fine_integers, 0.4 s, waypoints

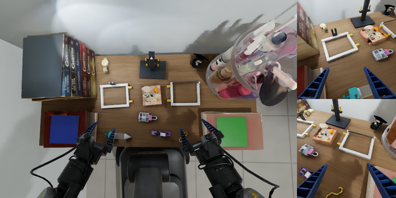R 241 -189 107, 73 27 -63, 34 -94 0, 91. L 252 180 103, 76 -30 -58, -37 -93 1, 77. Camera 319 -39 700, 7 4 -100, -5 -100 -5
24131,-18891,10738,-26661,-4684,-12668,9102,25199,18044,10340,25979,-4901,13373,7702

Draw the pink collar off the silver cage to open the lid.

26132,-11441,6806,-22793,-11481,-10359,3505,27291,7141,6578,21522,-11699,11278,1240
